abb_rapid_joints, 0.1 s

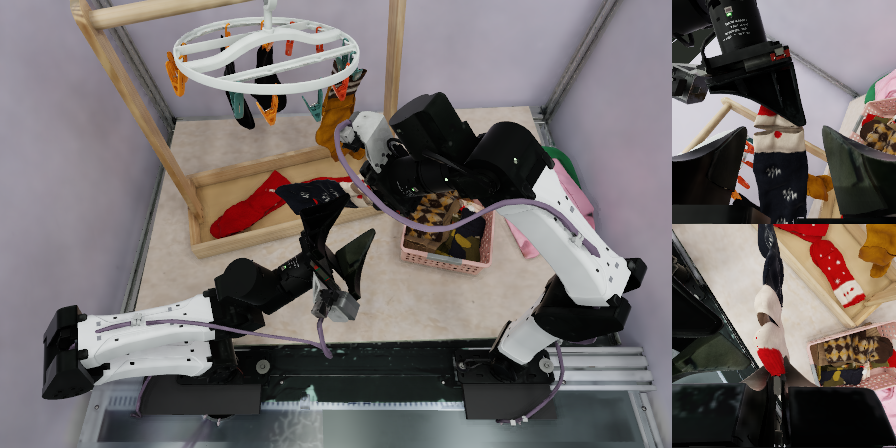R joints 54 91 126 -80 -3 -6, 201 -27 380, 34 60 -72, 87 -49 1, 3. L joints -72 50 33 38 -6 67, 160 7 387, 41 -85 35, -25 -47 -85, 83. Camera -158 16 955, 48 4 -88, 0 -100 -4
T_ROB_R: MoveAbsJ [54.0,91.4,125.6,-80.2,-3.3,-6.1], vmax, fine, tool0;
T_ROB_R: g_MoveTo 3.2;
T_ROB_L: MoveAbsJ [-71.7,50.4,32.7,38.2,-6.0,67.4], vmax, fine, tool0;
T_ROB_L: g_MoveTo 82.7;

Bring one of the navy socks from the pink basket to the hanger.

T_ROB_R: MoveAbsJ [54.0,91.5,125.8,-80.8,-3.5,-6.3], vmax, fine, tool0;
T_ROB_R: g_MoveTo 0.0;
T_ROB_L: MoveAbsJ [-65.7,53.6,37.2,35.2,0.9,66.4], vmax, fine, tool0;
T_ROB_L: g_MoveTo 83.1;
